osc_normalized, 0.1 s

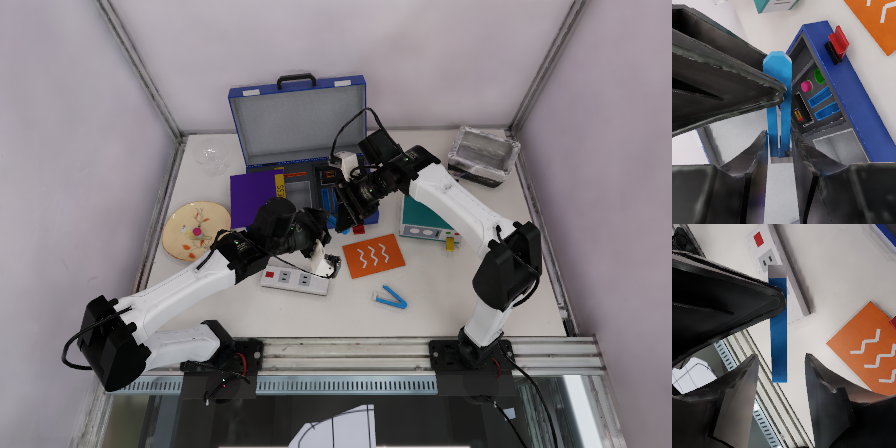R 258 0 217, -1 71 -71, 71 -50 -50, 35. L 267 46 214, 45 -73 -51, -36 37 -86, 16. Camera -179 -3 962, 50 3 -86, 0 -100 -3

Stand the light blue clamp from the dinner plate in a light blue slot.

[0.000, 0.000, 0.000, 0.000, 0.000, 0.000, 0.29, 0.000, 0.000, 0.000, 0.000, 0.000, 0.000, 1.00]
